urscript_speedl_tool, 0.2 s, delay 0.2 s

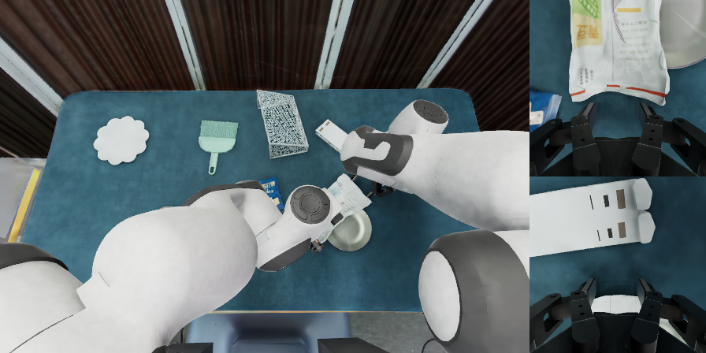R 275 821 293, -12 99 -11, 61 -2 -79, 50. L 89 821 155, 5 100 4, 61 0 -79, 50. Camera 849, -1 93 36, 100 1 0

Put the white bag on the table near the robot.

speedl(in_tool([0.000, 0.000, 0.000, 0.00, 0.00, 0.00]), a=5) # right
rq_move(105) # right
speedl(in_tool([-0.001, 0.001, 0.001, 0.00, 0.00, 0.00]), a=5) # left
rq_move(105) # left
